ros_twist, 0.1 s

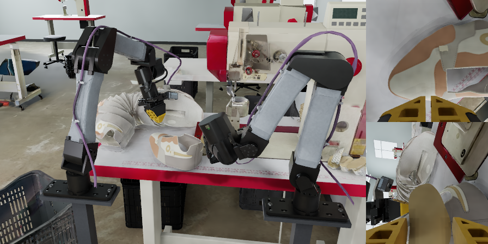R 177 -50 123, 93 28 -21, -15 -24 -96, 34. L 328 147 113, -10 -32 -94, -61 -73 31, 0. Camera -759 -108 565, 91 14 -38, 15 -99 -1

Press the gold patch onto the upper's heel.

right_twist: {linear: {x: 0.000, y: 0.000, z: 0.000}, angular: {x: 0.00, y: 0.00, z: 0.00}}
right_gripper: {position: 0.029}
left_twist: {linear: {x: 0.000, y: 0.000, z: 0.000}, angular: {x: 0.00, y: 0.00, z: 0.00}}
left_gripper: {position: 0.000}
